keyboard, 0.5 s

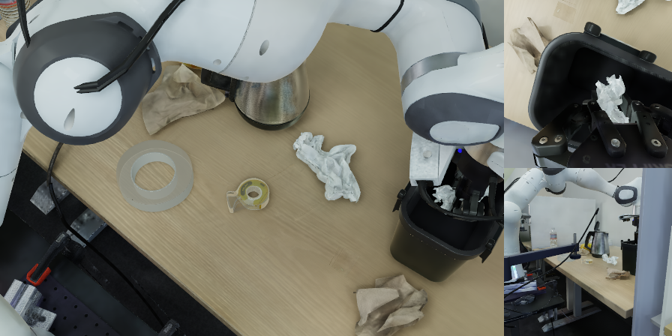R 304 836 405, -1 100 -1, 22 1 98, 37. Camera 965, 0 88 48, 100 0 0

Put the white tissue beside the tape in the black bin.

> a1 f52 x37
